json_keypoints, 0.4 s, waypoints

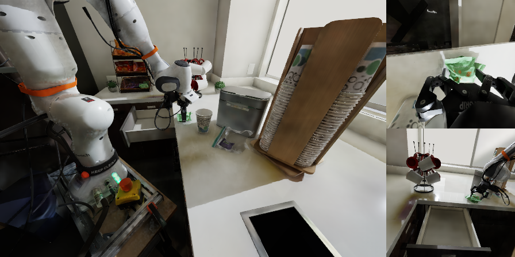R 486 -29 23, 23 21 -95, 71 64 31, 89. Camera -71 -508 412, 68 49 -55, 59 -81 1
{"arm": {"points": [458.1, -53.9, 137.3, 447.1, -63.6, 6.3, 524.2, 5.7, 40.1]}}

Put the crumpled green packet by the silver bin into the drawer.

{"arm": {"points": [458.3, -54.0, 137.6, 459.5, -52.9, 12.0, 512.2, -5.2, 35.1]}}
